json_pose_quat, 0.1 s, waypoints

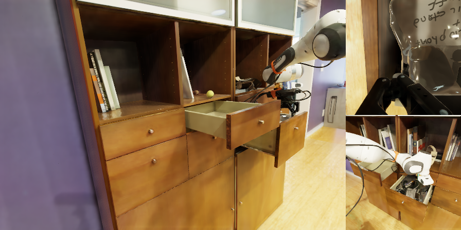R 606 -379 181, -11 -5 -99, 95 28 -12, 65. Camera -10 614 474, 90 -39 -22, -41 -91 -8
{"arm": {"position": [0.606, -0.379, 0.181], "rotation": [0.030, -0.599, -0.799, 0.052], "gripper": 0.065}}

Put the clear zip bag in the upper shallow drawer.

{"arm": {"position": [0.605, -0.381, 0.181], "rotation": [0.028, -0.602, -0.796, 0.058], "gripper": 0.018}}
